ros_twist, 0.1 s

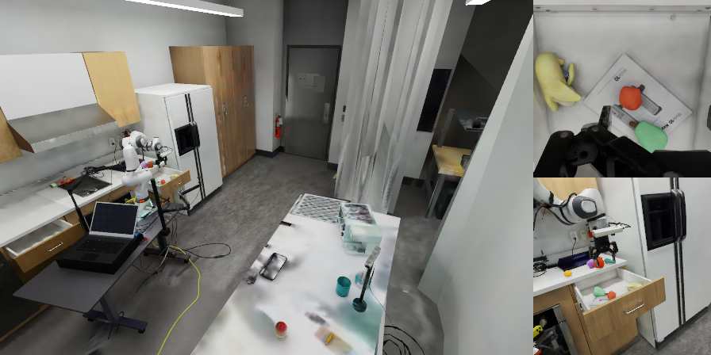R 122 -549 293, -2 1 -100, 23 97 1, 88. Camera -1600 1720 1543, 19 -86 -48, -98 -21 0

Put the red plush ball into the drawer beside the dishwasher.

twist: {linear: {x: 0.033, y: -0.007, z: -0.072}, angular: {x: 0.00, y: 0.00, z: 0.00}}
gripper: {position: 0.088}
